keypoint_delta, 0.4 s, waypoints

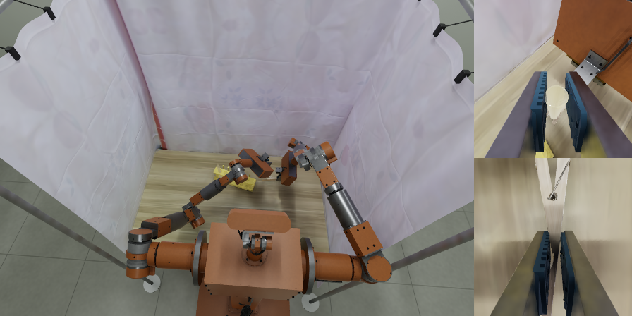R 244 1293 716, -28 96 2, 11 1 99, 7. L 164 1146 724, 58 68 45, 61 0 -79, 13. Camera 1368, 1 84 55, 100 -1 0

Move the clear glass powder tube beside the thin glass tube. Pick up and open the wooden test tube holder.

R497497499501500509499499495 L500500500496499506506499493
